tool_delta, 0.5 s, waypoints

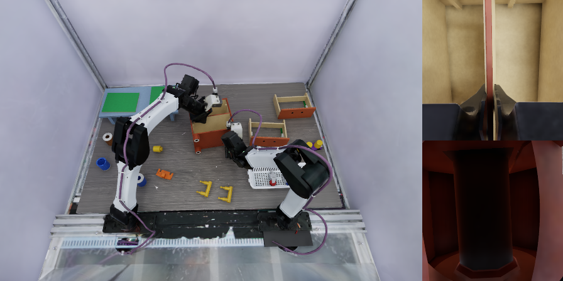R 87 909 486, -8 68 73, 99 -2 12, 24. L -37 816 589, 62 77 13, 17 4 -99, 7. Camera 929, -1 86 51, 100 1 0

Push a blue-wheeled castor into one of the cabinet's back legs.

R519496500504511500476 L494503499498497500493
